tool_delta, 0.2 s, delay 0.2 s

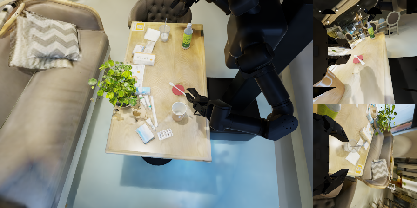R 115 941 1276, -77 59 -25, -32 -1 95, 108. L 195 988 598, -33 48 81, -19 81 -56, 25. Camera 1114, -1 89 46, 100 1 0

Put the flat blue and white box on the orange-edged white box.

L445487469496494465501
